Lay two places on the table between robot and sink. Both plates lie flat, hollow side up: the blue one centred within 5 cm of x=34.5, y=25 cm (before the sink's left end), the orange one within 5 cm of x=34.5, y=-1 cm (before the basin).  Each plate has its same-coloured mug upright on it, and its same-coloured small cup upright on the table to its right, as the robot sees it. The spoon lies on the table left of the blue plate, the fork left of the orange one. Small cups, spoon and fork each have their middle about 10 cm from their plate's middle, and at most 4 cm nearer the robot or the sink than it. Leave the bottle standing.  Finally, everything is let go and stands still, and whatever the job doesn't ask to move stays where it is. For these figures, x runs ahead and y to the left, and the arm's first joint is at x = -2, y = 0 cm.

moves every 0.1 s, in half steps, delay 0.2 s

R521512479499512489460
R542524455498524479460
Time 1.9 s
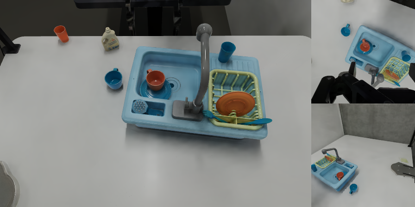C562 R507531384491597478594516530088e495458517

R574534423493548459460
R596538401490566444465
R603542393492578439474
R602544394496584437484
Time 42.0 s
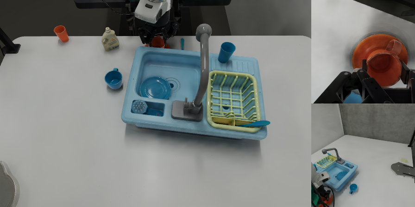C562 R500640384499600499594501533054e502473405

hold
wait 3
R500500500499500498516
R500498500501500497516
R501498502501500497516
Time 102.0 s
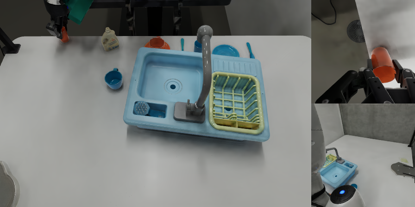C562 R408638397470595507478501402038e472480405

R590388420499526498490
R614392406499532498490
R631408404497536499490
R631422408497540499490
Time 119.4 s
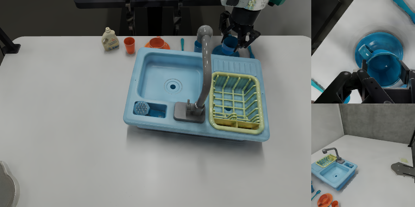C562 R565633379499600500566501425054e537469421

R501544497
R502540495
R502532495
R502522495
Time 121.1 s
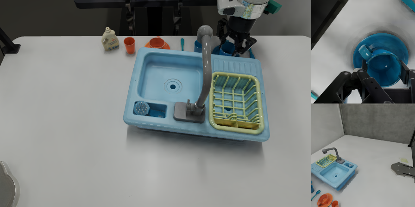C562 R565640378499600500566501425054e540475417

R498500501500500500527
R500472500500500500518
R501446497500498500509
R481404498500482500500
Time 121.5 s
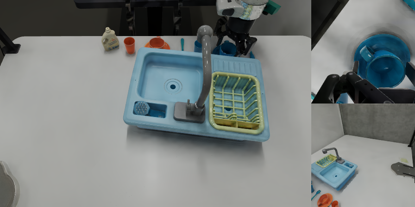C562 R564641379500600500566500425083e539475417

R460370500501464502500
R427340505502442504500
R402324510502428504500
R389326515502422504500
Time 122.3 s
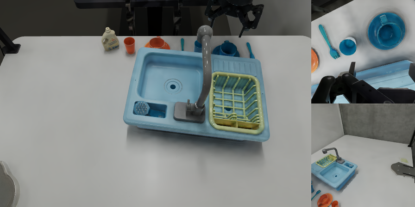C562 R552611373502600499593498463088e519454432

R453428528500470504500
R467452528500482504500
R477470525503490505500
R480482523503494505500
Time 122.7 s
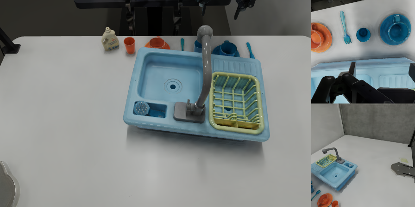C562 R544599374502600499598498482088e511447443

R484488521503496505500
R485488519502496504500
R484488517
R487488513
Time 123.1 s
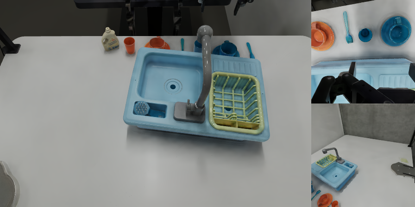C562 R543597375502600500599498484088e509446446

R489488510
R494492505
R499496503
hold
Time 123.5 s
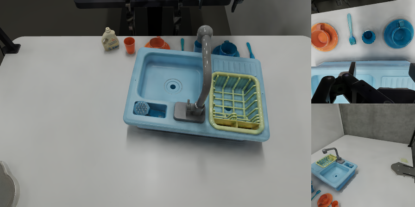C562 R542596376500600500599500486088e508446448

R502504499
R503504496
R503504496
R503504496
R503504496
R503504496
R503504496
R503504496
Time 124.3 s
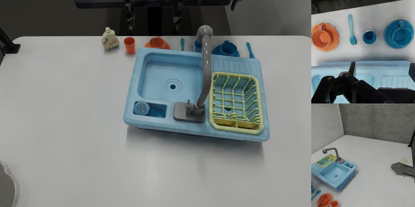C562 R541595377500600500599500486088e508445449

R503504496
R503504496
R503502496
R503502496
R503500496
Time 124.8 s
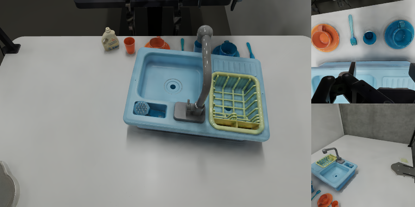C562 R541595377500600500599500486088e508445449

hold
hold
hold
hold
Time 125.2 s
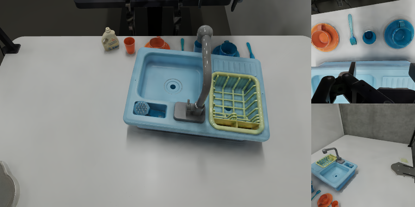C562 R542595377500600500599500486088e508446448

hold
hold
hold
hold
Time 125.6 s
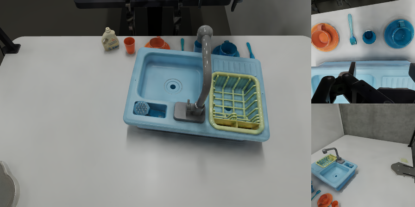C562 R542595377500600500599500486088e508446448

done
